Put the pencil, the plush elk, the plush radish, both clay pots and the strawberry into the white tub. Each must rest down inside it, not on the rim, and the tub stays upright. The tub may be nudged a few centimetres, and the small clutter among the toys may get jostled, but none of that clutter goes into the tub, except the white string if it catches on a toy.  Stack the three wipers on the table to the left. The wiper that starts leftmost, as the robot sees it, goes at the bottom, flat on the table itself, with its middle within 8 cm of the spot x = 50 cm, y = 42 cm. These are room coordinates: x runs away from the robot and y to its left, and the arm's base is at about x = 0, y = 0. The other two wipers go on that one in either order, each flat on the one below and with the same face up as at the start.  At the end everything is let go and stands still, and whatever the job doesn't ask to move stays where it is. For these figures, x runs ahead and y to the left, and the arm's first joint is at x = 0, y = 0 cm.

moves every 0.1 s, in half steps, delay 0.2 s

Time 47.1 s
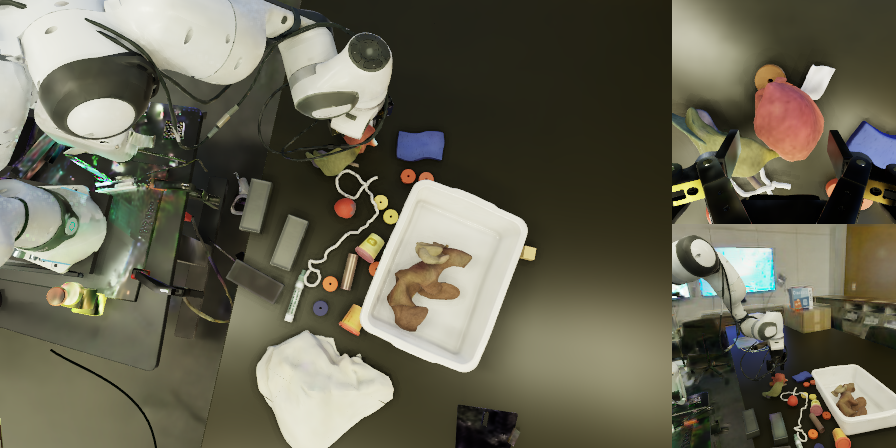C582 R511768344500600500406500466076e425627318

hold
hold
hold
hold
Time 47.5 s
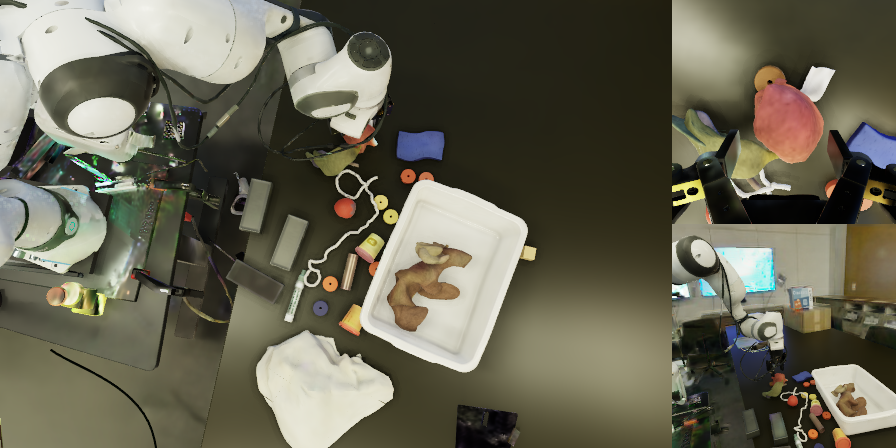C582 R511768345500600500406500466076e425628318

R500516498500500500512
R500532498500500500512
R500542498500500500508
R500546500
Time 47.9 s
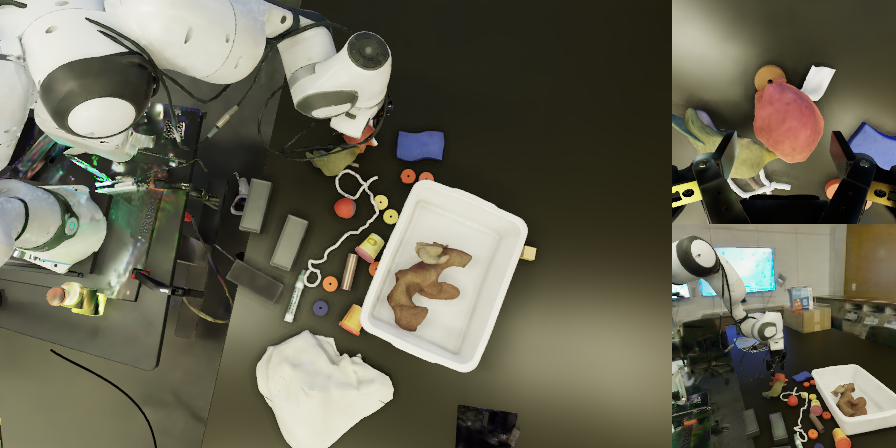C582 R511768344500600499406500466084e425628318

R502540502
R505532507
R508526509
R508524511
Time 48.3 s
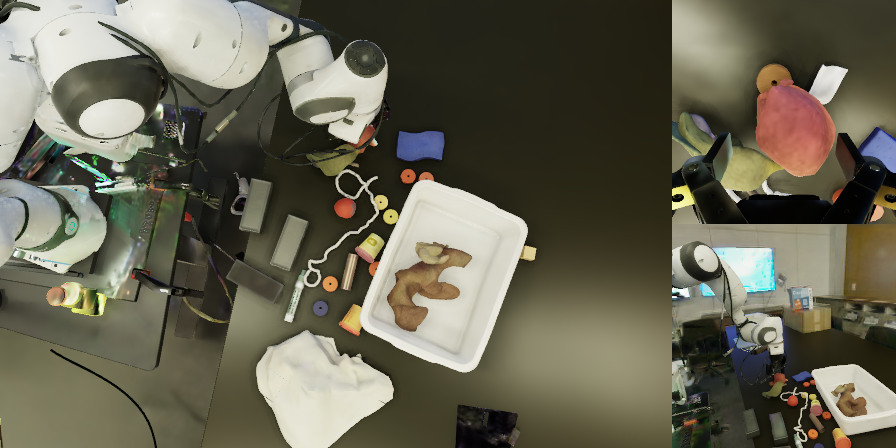C582 R510774343500600498406500466088e426631319

R508524509
R506524509
R506518509
R506512509
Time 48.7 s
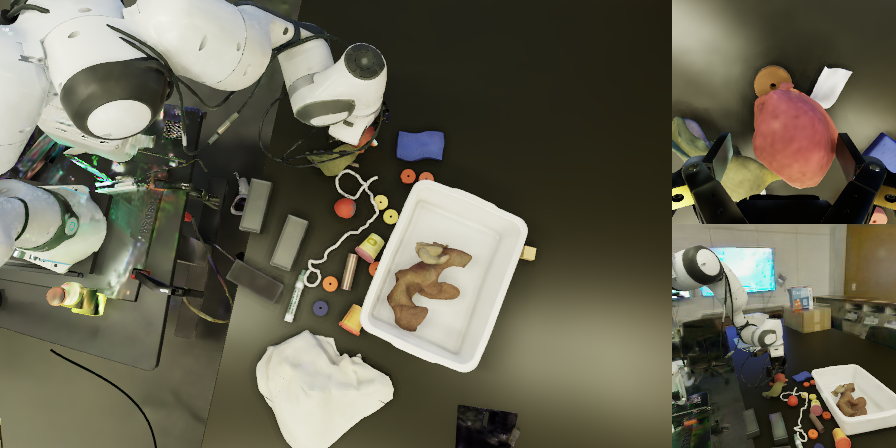C582 R511777343501600498406500465088e427633319

R506508509
R506504509
R505504507
R503504506
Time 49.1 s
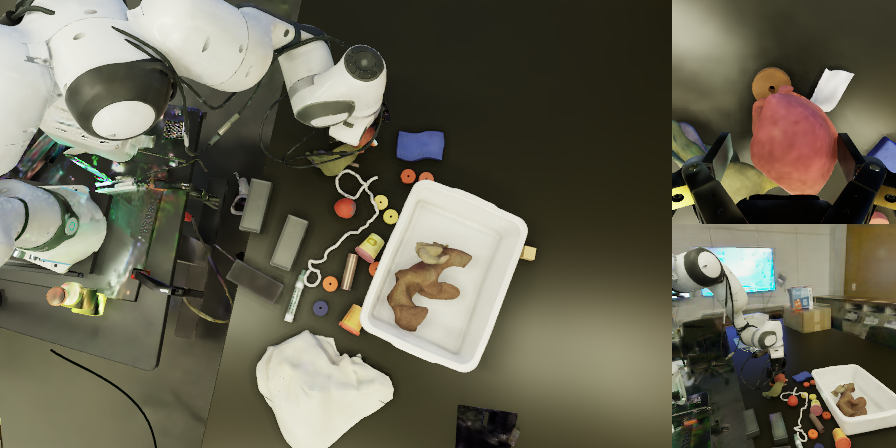C582 R511778343501600498406500465088e427635319

hold
hold
hold
hold
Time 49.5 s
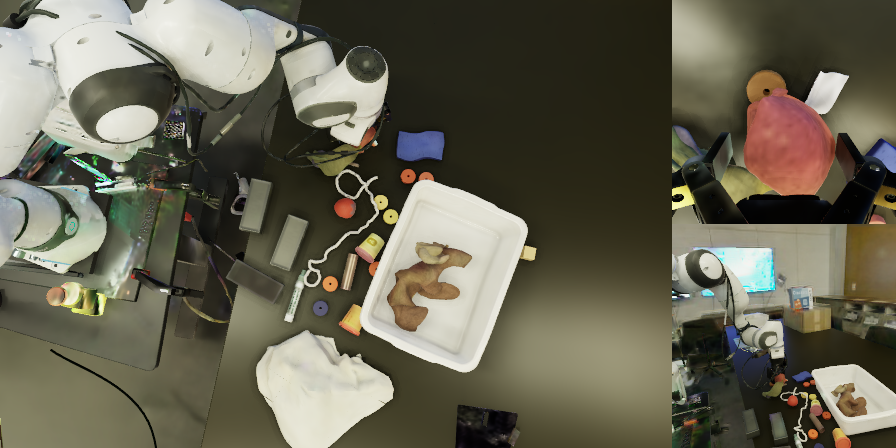C582 R512779344501600499406500466088e428635319

hold
hold
hold
R498498498500498502460
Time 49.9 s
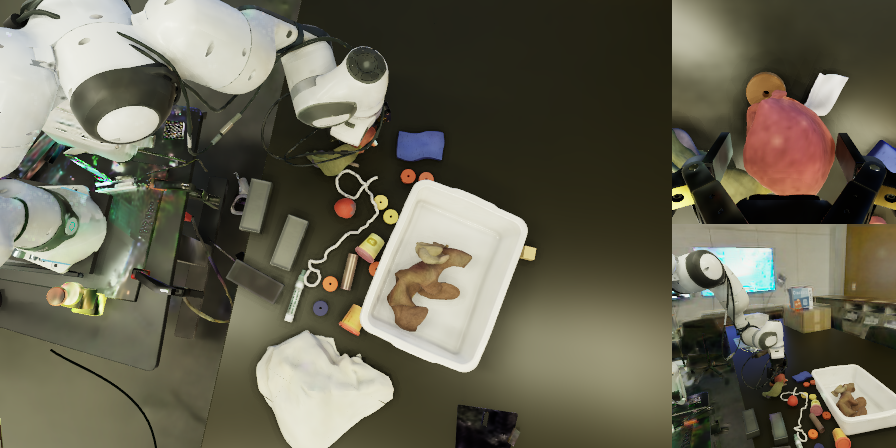C582 R511779344501600500406500466088e428635319

R498498498500498502460
R498498498500498502460
R498498498500498502460
R498498498500500502460
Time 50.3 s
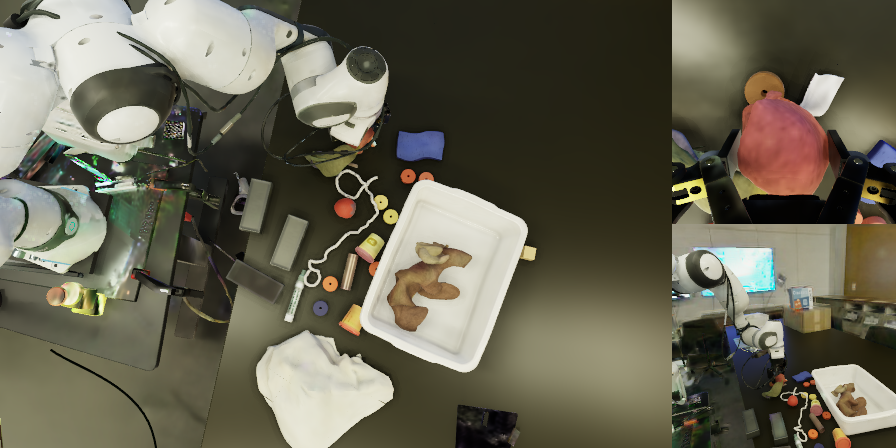C582 R511779344501600500406500466068e428635319

R498498498500500502460
R498498498500500500460
R500498498500500500460
hold
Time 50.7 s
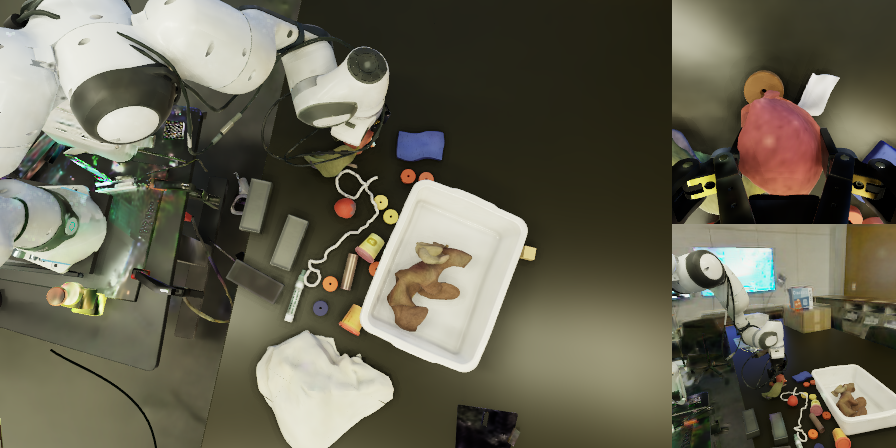C582 R511779344500600500406500466060e428635319

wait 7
R498480500
R498460500
R498428498
R495400497
R491360494
R488330490
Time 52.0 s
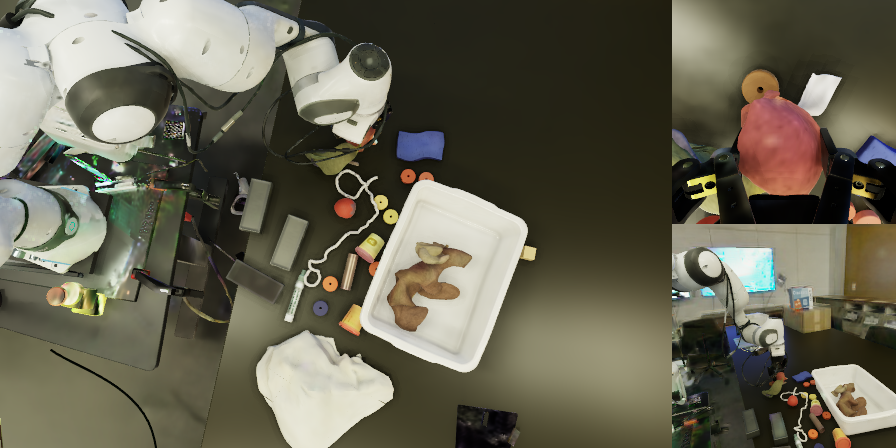C582 R513774345500600501406501466060e427632318

R502320467494478499490
R517320446491458497490
R545362411489428496490
R569406386487406494490
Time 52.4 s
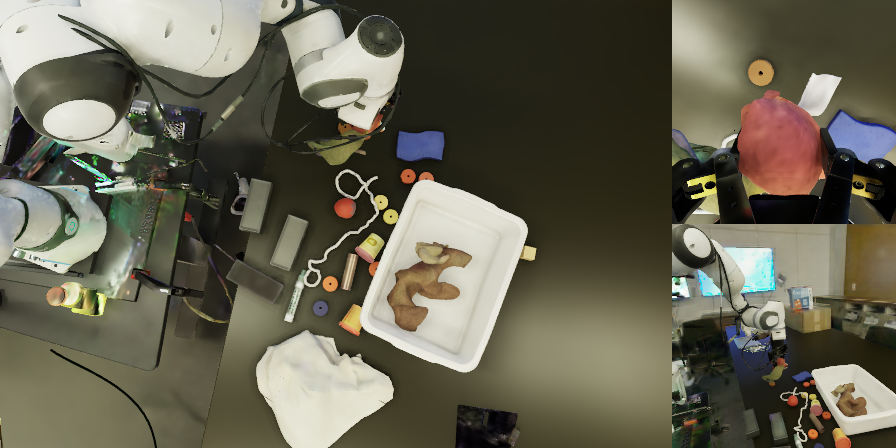C582 R515752345500600502408501462060e422621314

R585454375487390494490
R598488379487384494490
R602504392486380492490
R606512401486380492490
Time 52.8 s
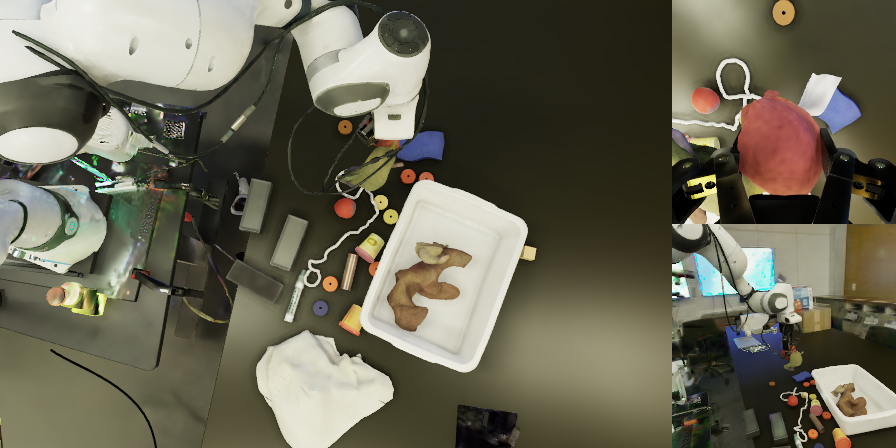C582 R525735329504600498434501424060e420614306

R611516407486378490490
R618516409486378490490
R625520404488378488490
R630524399488378488490
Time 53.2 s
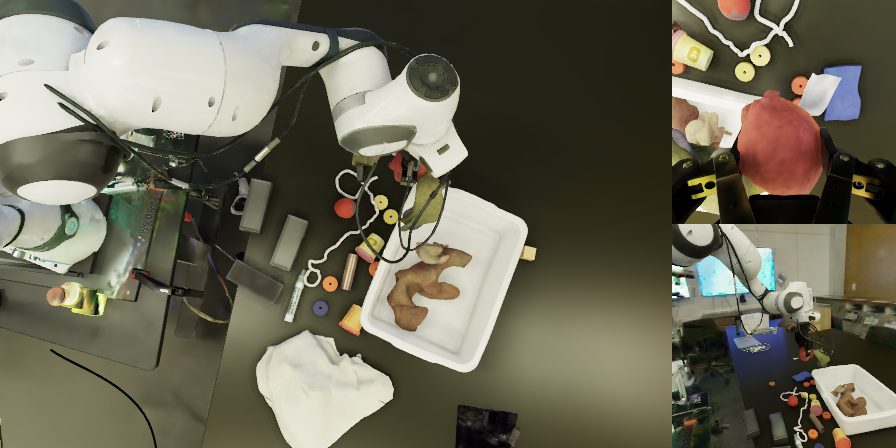C582 R539734310508600497498497400060e427619295

R628556397488382488490
R625588396488386488490
R597632419490416492490
R573664444495446493490
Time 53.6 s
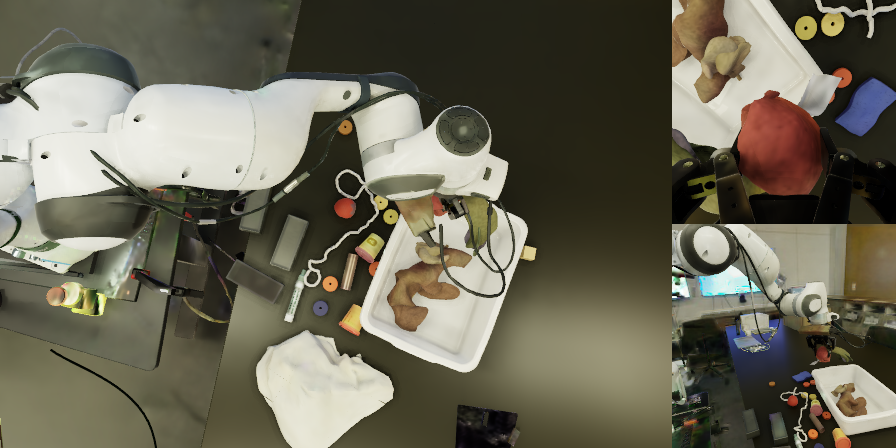C582 R552736295513599499549492413060e433627286

R552666472497470492490
R539654493496484491490
R533620502496492491490
R531590503496496491490
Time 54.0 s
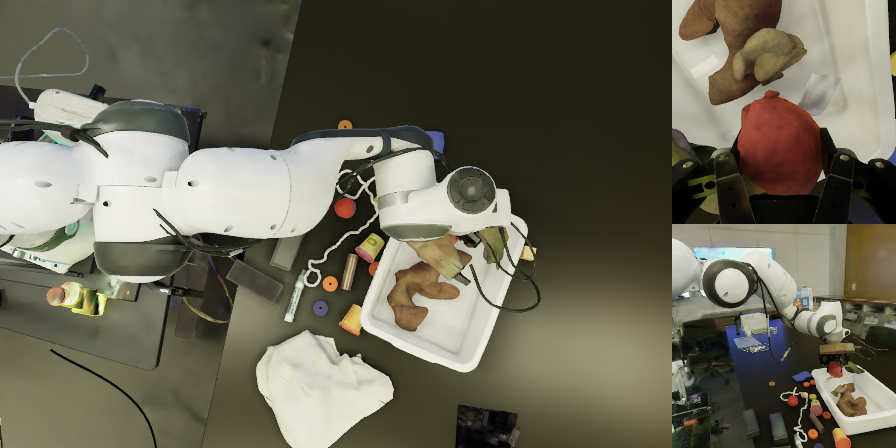C582 R558760284513599502572492431060e440646279

R529564503497496492490
R527550501497496492490
R525534502497498492490
R521524504495498493490
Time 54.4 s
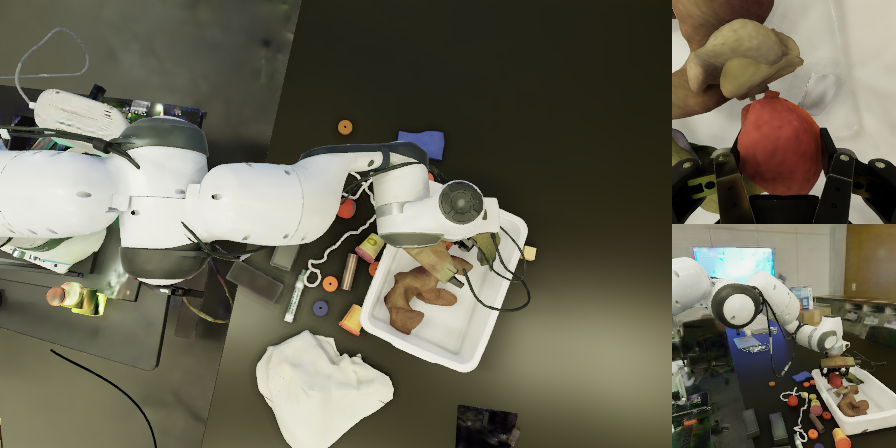C582 R559771284514599502573491432060e442656279

R519516505495498493490
R517512505495498493490
R517512505495498493490
R515512505495498493490
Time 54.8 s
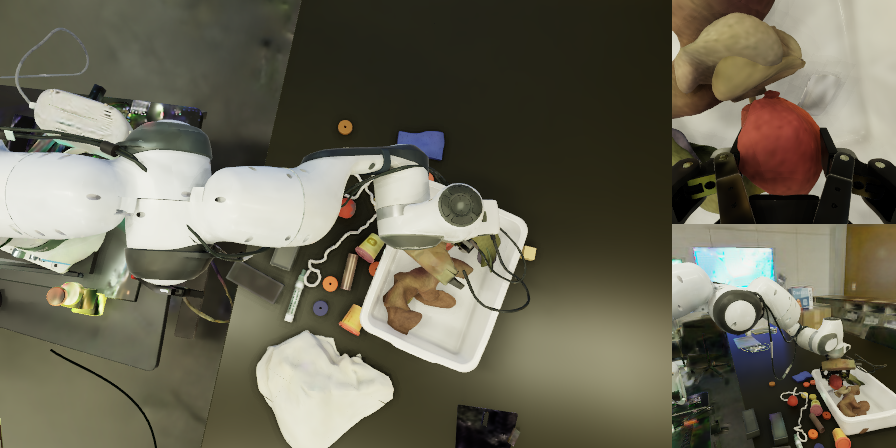C582 R559772284514599502572491432060e442659279

R513512506497498494490
R509510504
R506506501
R504500499
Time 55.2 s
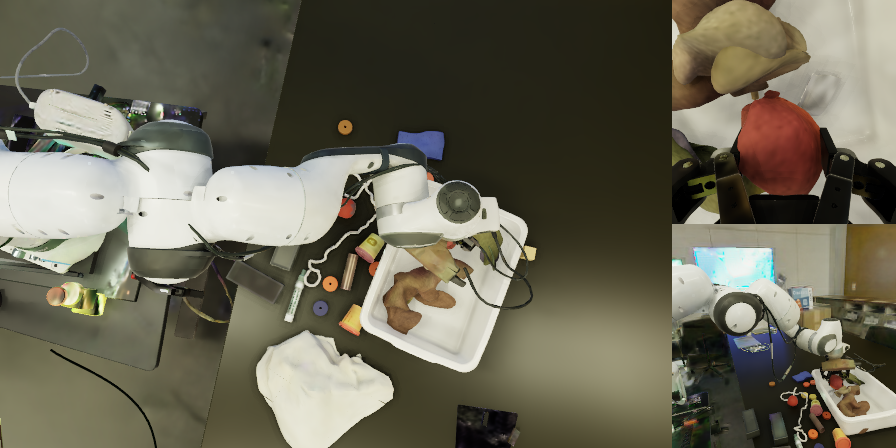C582 R561773284516599501574489433060e442660279

hold
hold
hold
hold
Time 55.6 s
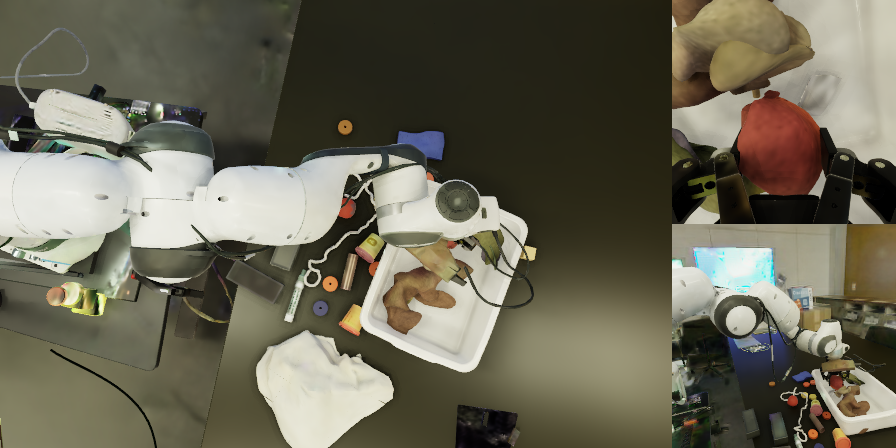C582 R562774284517598501573488433060e442662280

R496500499
R496500499
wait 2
R496500499
R496500499
R496500499
R496500499
R496500499
R496500499
R496500499
R496500499498500502523
R498498500498500502523
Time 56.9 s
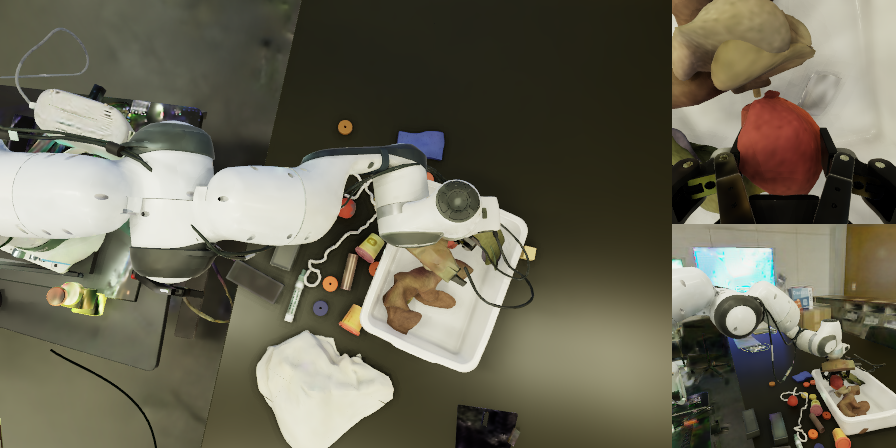C582 R562774284517598501573488433060e442662280

R496476501500500500523
R496454501500500500514
R479412486502500500500
R460376471506500497500
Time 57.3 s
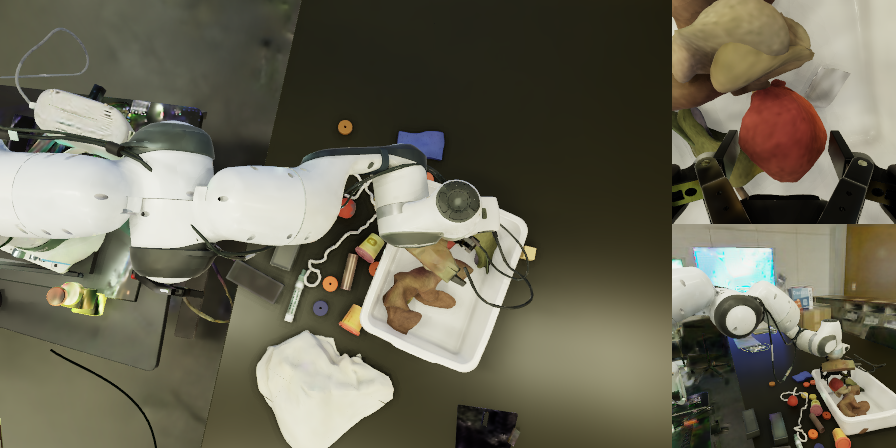C582 R562773284517599501573488433080e442660279

R419376435513498494500
R384390409521496492500
R350430389527492491500
R320470384531488490500
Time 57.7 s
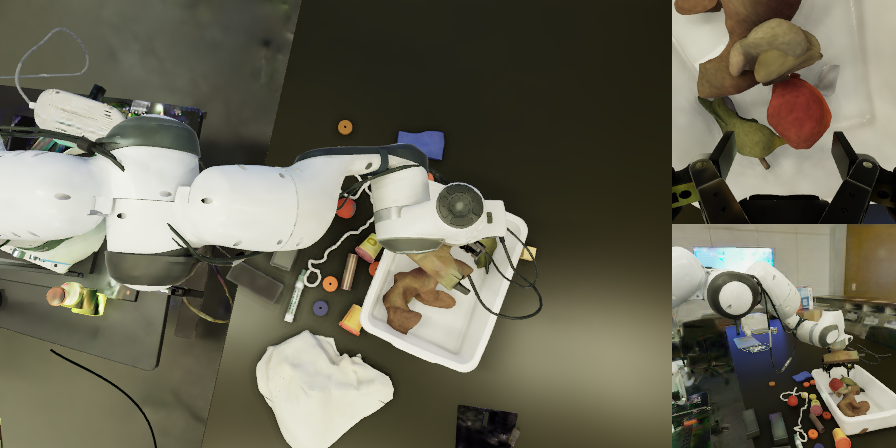C582 R561759278521598502572486432082e439647274

R309498390532488488500
R319502397532488484500
R335490396531488480500
R350480393531488478500
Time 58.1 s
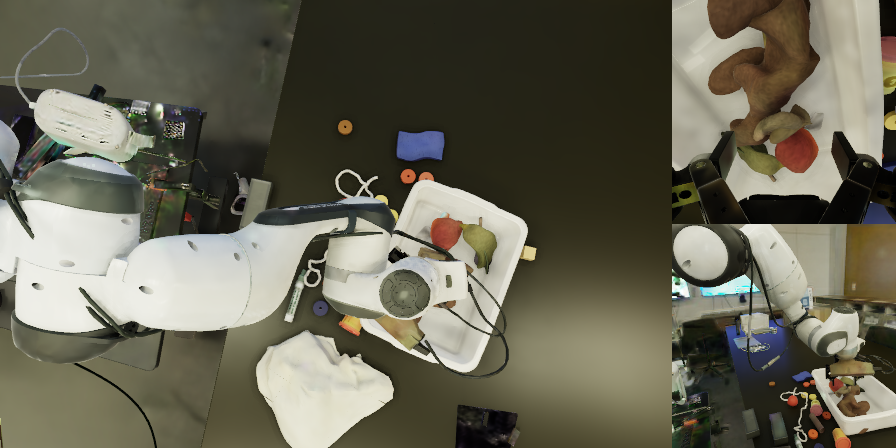C582 R540754257525595516573493432082e427628254

R360476389528490477500
R369478384526492477500
R388510396524492477500
R405544412522494478500
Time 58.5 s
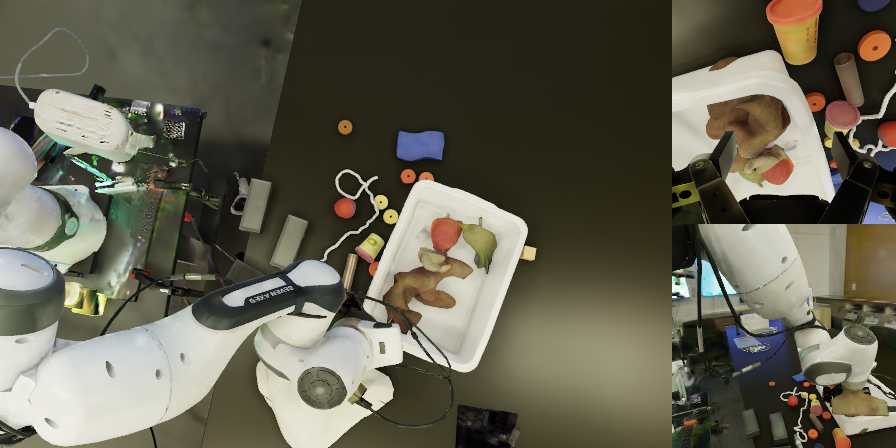C582 R516754239530590532575498434082e409624232

R463578464519494482500
R514598510513496483500
R551584535508498486500
R567566535502498487500
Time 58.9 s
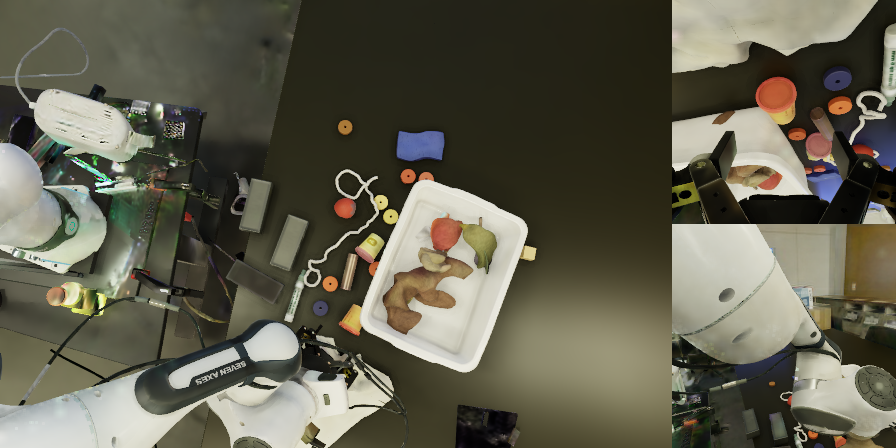C582 R497761225534585541577500436082e393628218

R559538512498500490500
R545518490497500492500
R534504474497500492500
R525500469497502492500
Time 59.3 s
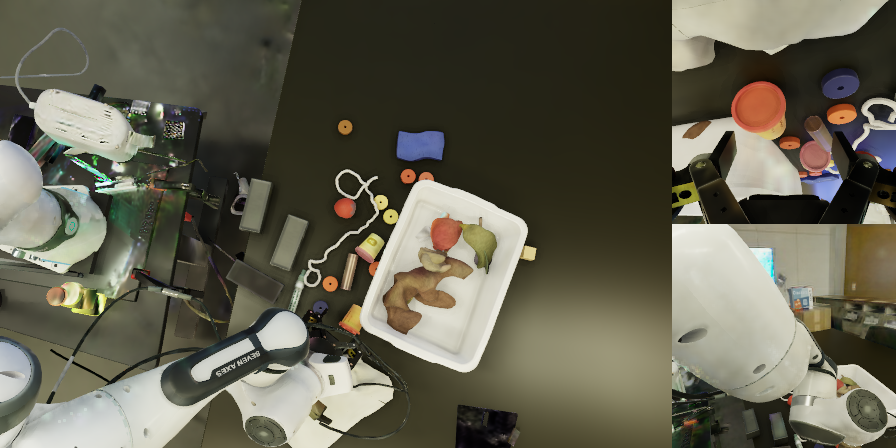C582 R502771234535582545577501437082e397637215

R522500474497502492500
R520502478497500494500
R519502482497500494500
R514502489
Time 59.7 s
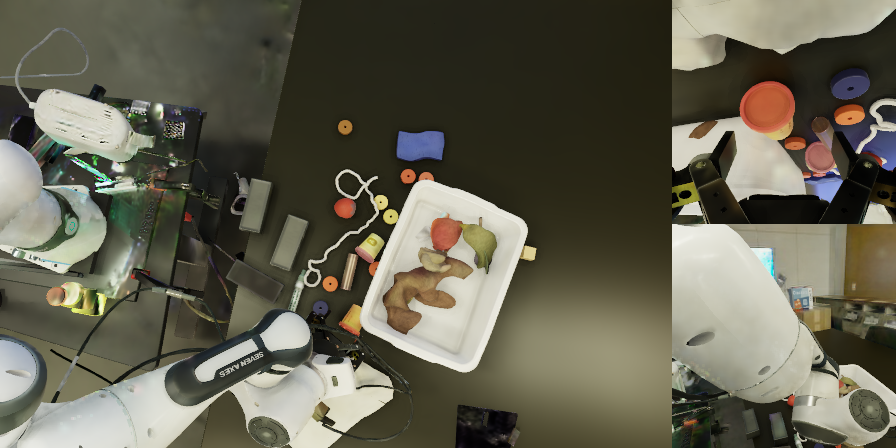C582 R503771232536582544577500436082e398638215

R509504496
R504502501
hold
hold
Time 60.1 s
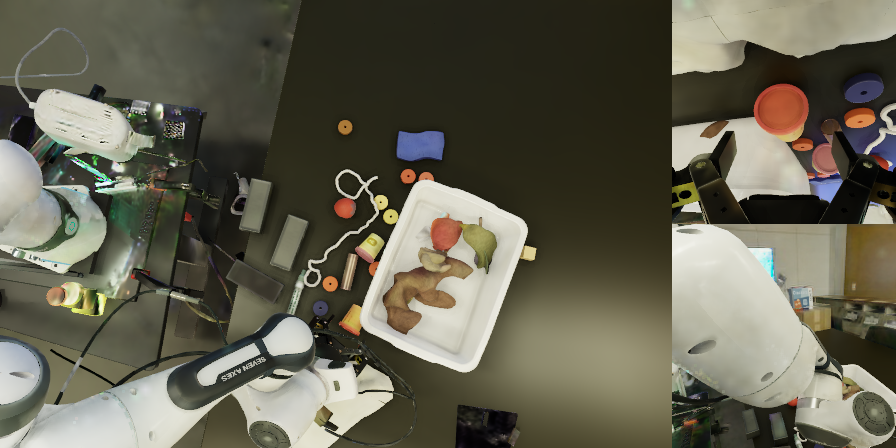C582 R505772230538582543577498437082e398640215

hold
hold
hold
hold
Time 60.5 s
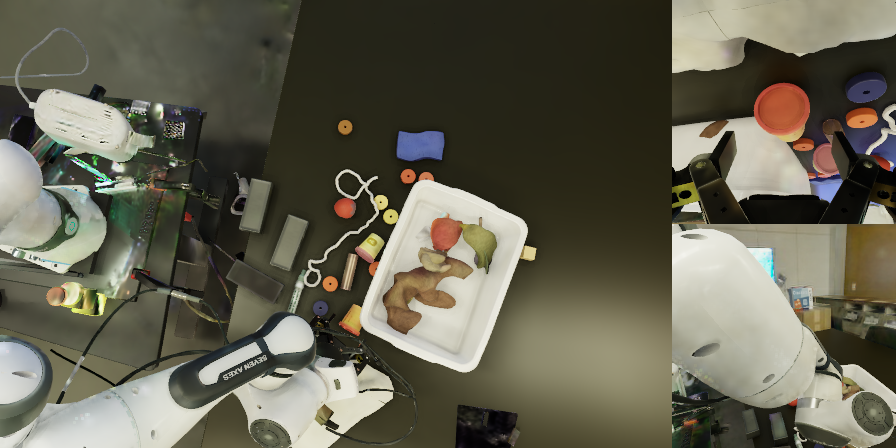C582 R505772231538582543577497437082e398640215

hold
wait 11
R504516509502500500494
R511526516502500500494
R516536521
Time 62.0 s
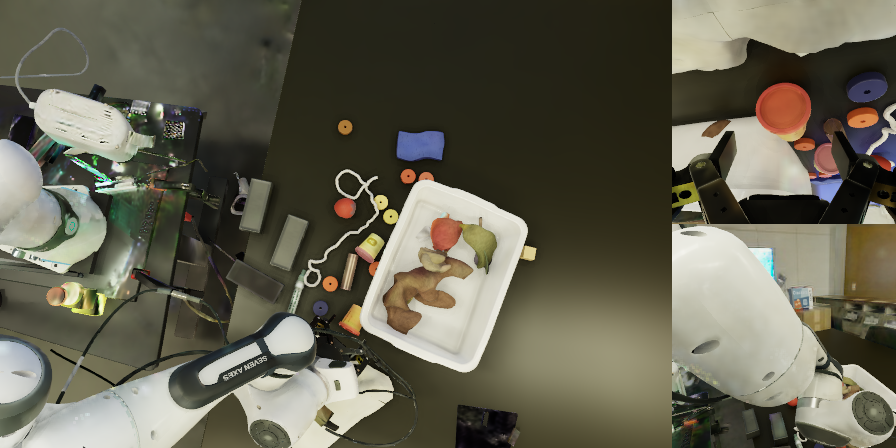C582 R505772230538582543577497436081e399640215

R522538522
R526538518
R528536509
R527532505502502498500
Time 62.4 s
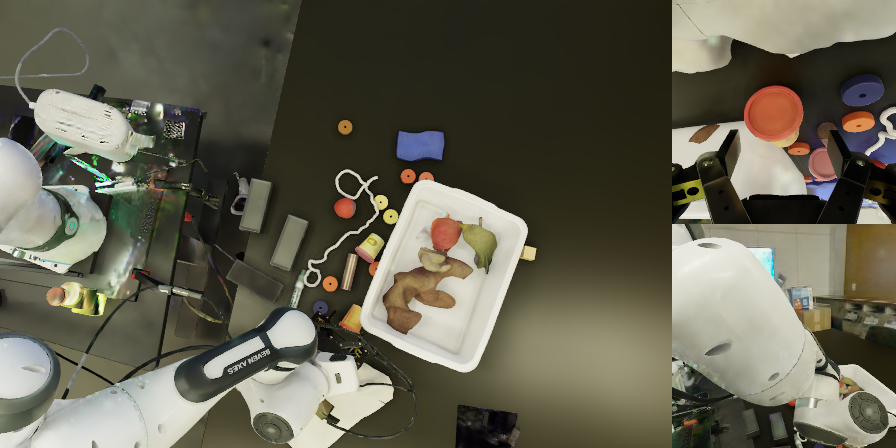C582 R505775233537582543578498437076e400641216

R527530503
R527530503
R527530505
R525526504
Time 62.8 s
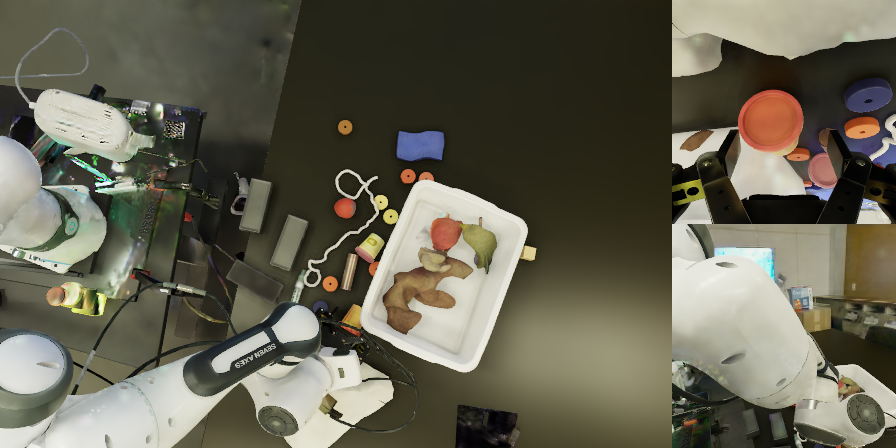C582 R506777235536583543578498438076e402643216

R522522500
R520518498
R518514497
R516512497
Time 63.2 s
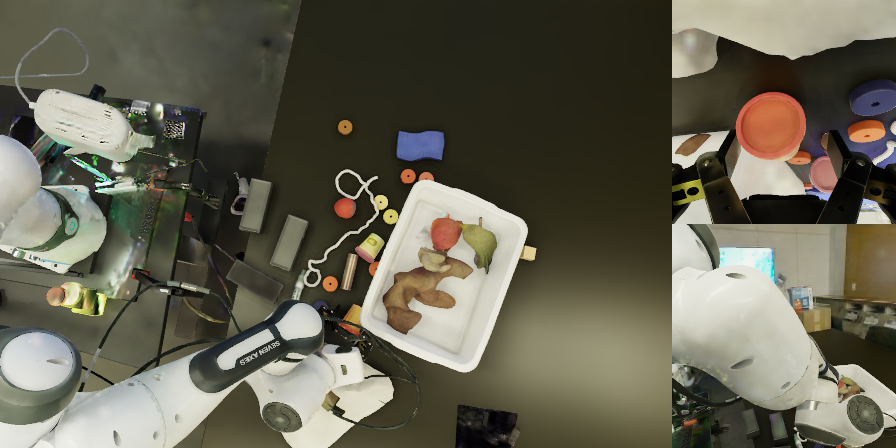C582 R508779236536582543578498438076e404645217

R510510500
R506504501
R504500501
R502496502
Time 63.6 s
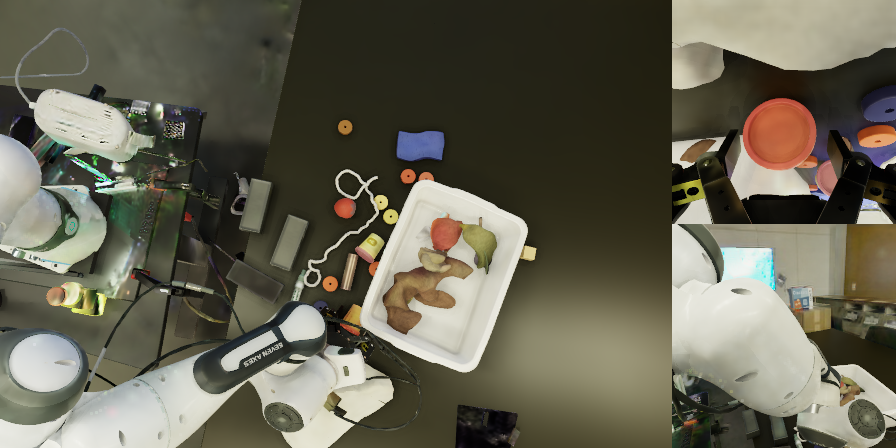C582 R509781235538582543577498436076e404648216

R500494502
R498494502
R498496502
R496496501
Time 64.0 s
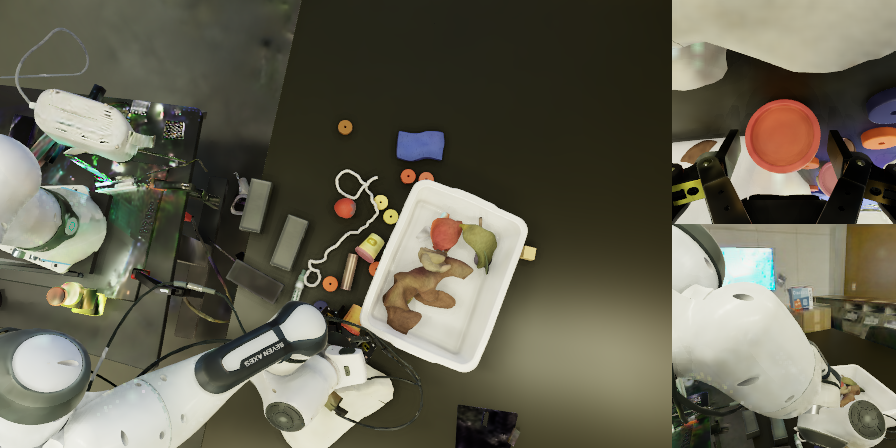C582 R510781235538582543578498437076e405648216

R496498501
R496498501
R496498501
R496498501
R496498501
R496498501
R496498501
R496498503
R496498503
R496498503
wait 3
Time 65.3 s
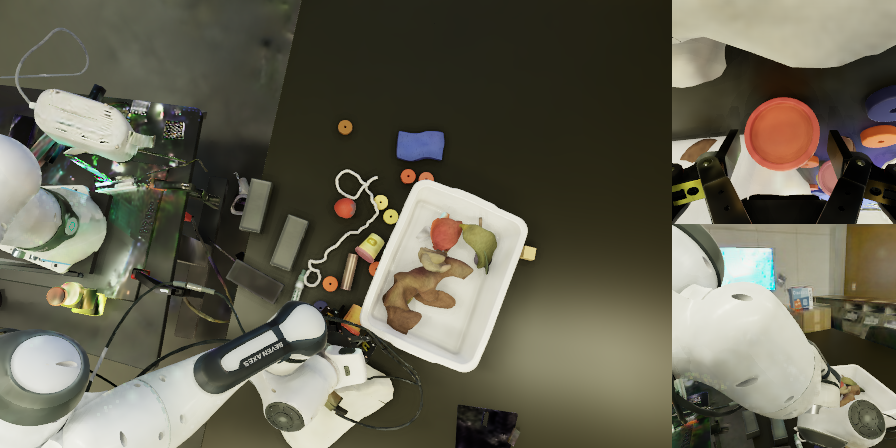C582 R510781235538582544577498437076e404648216

hold
R500498500500500500460
R500498500500500500460
R498498500500500500460
R498498498498500500460
R498500498498500500460
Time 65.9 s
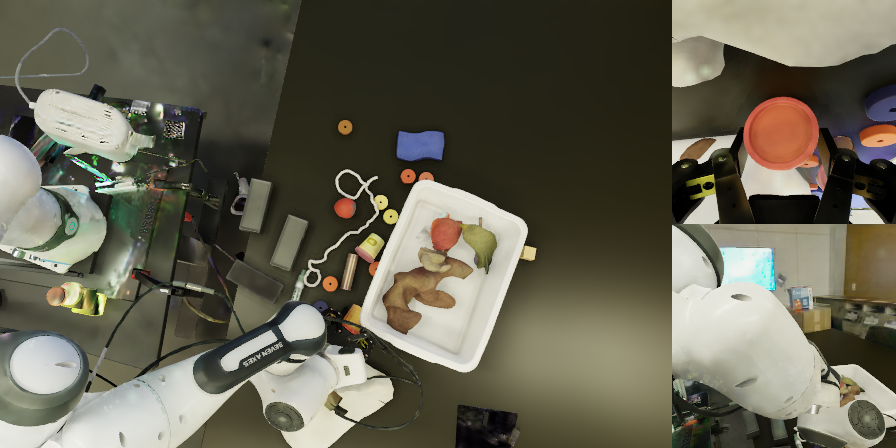C582 R510781235538582544577498437056e404648216

R498502498498500500460
R498504498498500500460
R499504496498500500460
R499502496498500500460
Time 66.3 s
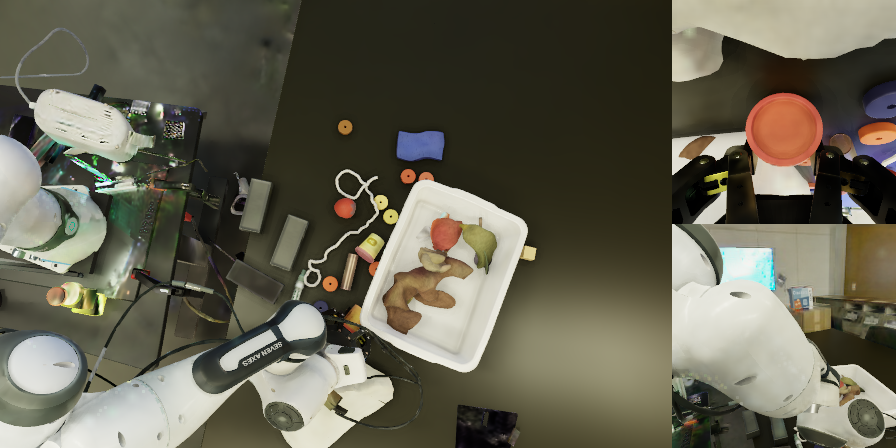C582 R510781236538582544578498437044e404648216

R499502496
R499502496
hold
hold
hold
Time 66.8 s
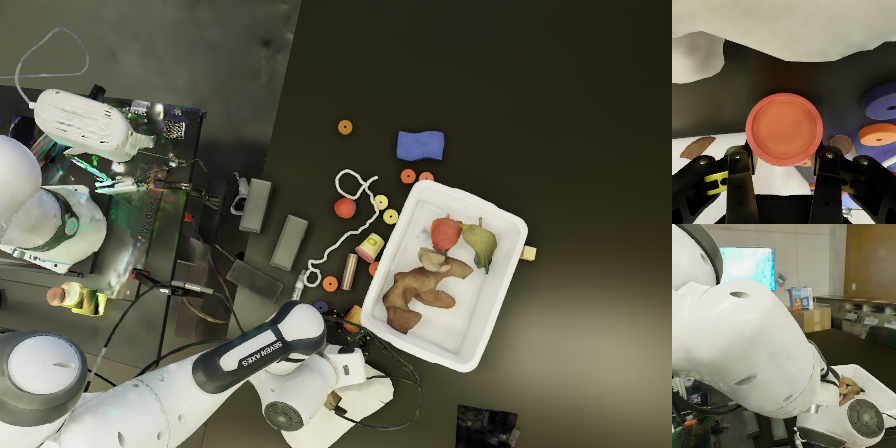C582 R510781235538582543577497437044e404648216

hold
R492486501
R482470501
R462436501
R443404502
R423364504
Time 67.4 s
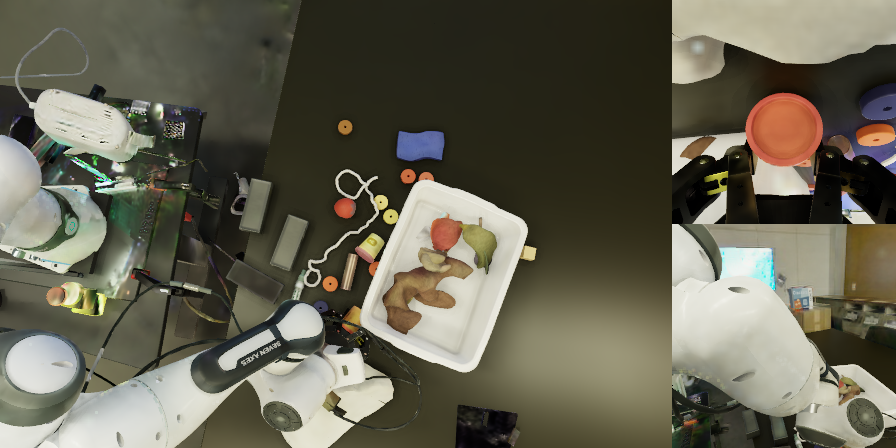C582 R508780235538582543578497437044e403645216

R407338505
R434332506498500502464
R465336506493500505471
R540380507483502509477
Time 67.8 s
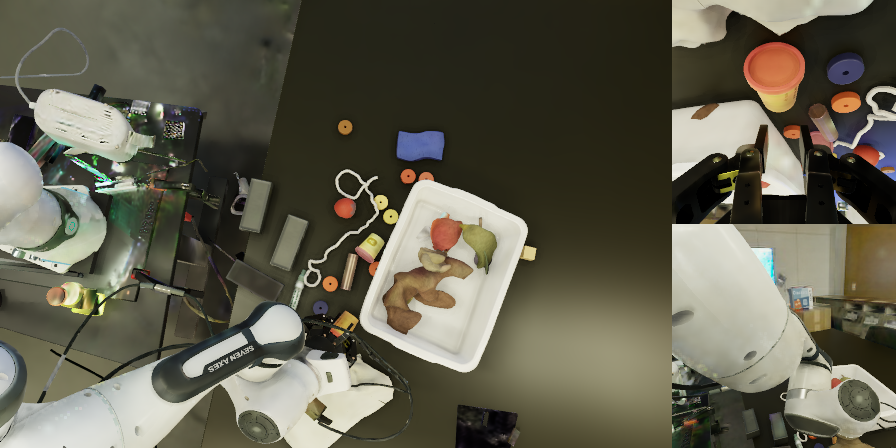C582 R501763234539582542577496436026e395632216

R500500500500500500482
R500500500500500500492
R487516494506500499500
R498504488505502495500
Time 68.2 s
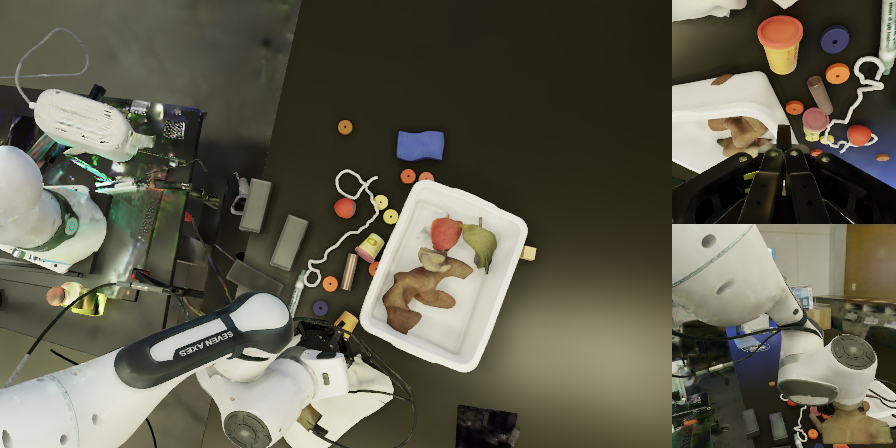C582 R500749233537585536577494437000e390618223

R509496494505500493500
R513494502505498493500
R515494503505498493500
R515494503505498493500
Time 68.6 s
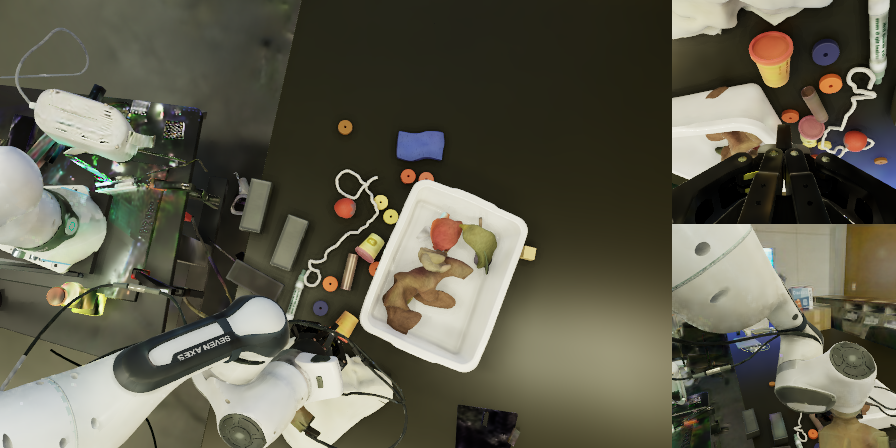C582 R497751232536586536576495435000e390619222

R522534498498496502540
R531576492492496512540
R536602487487496519540
R542612486484496521540
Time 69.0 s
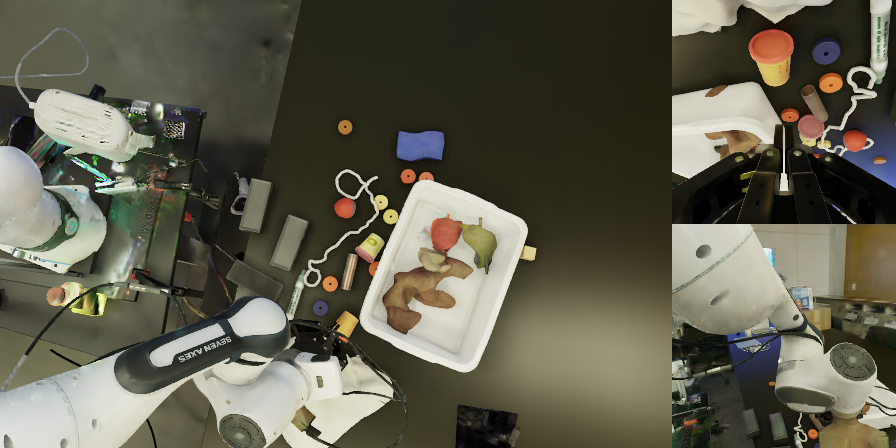C582 R498754232536586536577495436014e393621223

R540596487485498519540
R536580483487500517540
R525550481492502512532
R517530481496502509522
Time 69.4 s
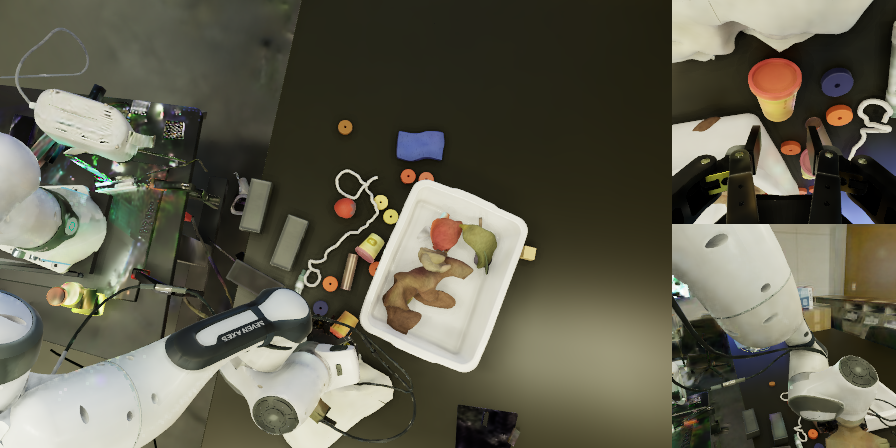C582 R501767232528591532579498438047e404626226

R509514484497502507512
R505508485497502507500
R502506489499502506500
R503506493499502506500
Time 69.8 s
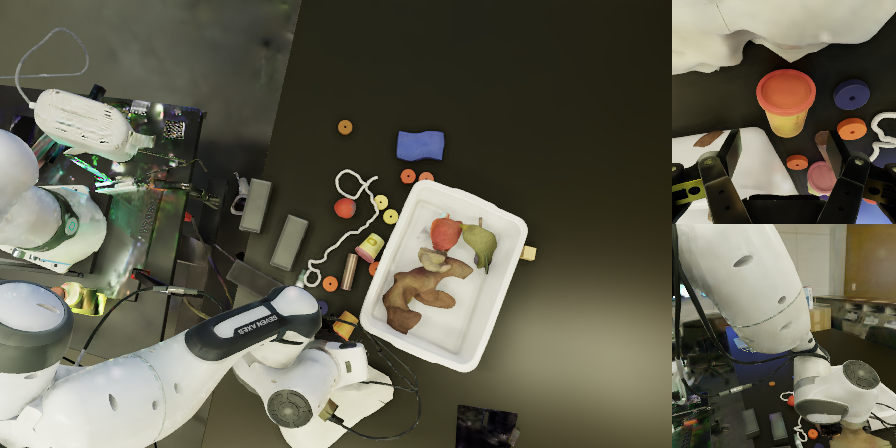C582 R503771230526592530579498438074e408629227

R504506497
R504506499
R502504500
hold
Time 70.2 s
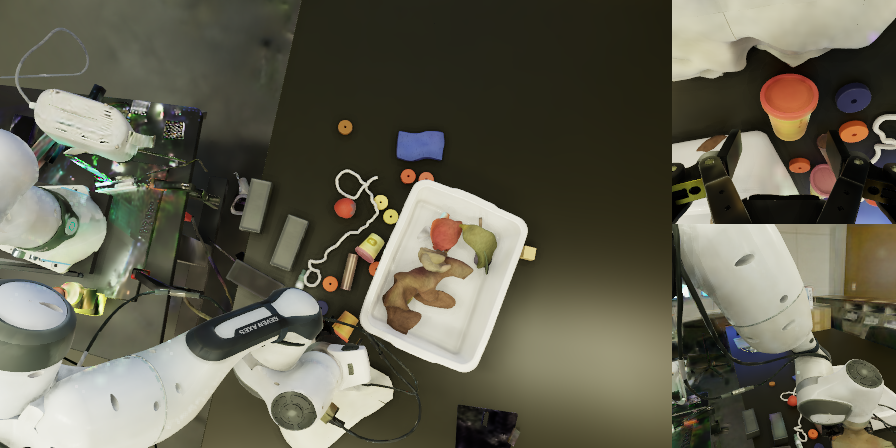C582 R503771229524593529578499438074e409630227

hold
hold
hold
hold
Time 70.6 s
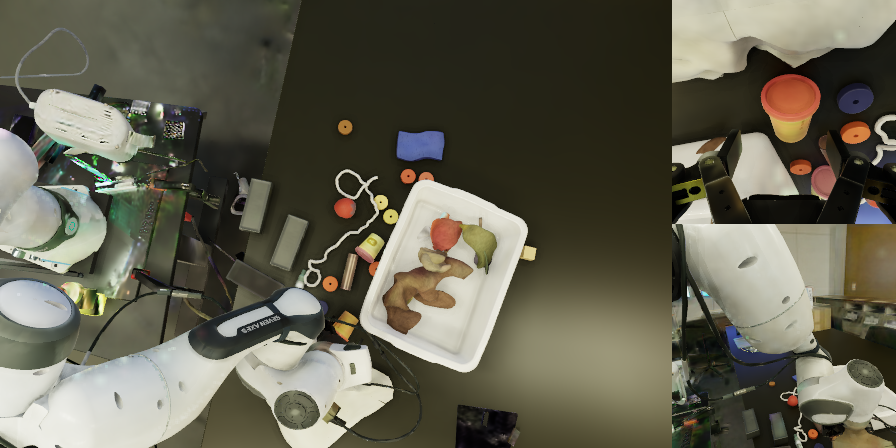C582 R504772229524593529578500437074e410630228

hold
R492516503498500502500
R489532504497500505500
R487540504495500507500
R495542507
R505536507
R511528506
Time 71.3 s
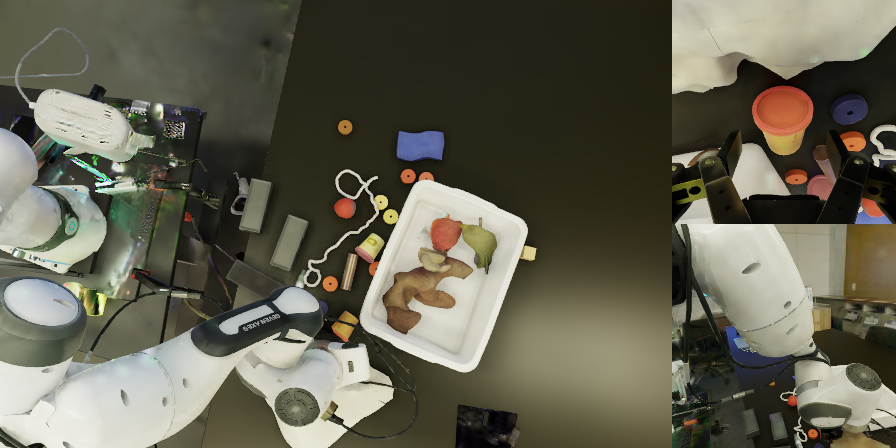C582 R501775230521594528578501438074e411631228

R515524503
R514522501
R514522501
R513522502
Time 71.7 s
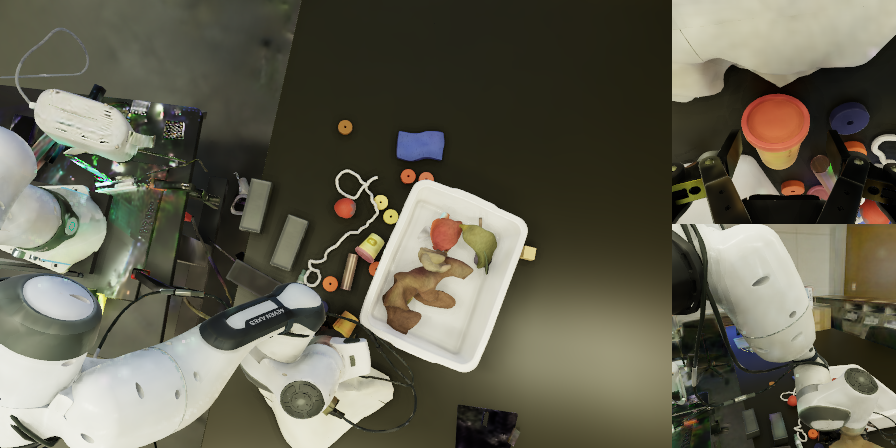C582 R501779231519594528579503438074e413634229

R512520500
R512514500
R510508498
R509504496
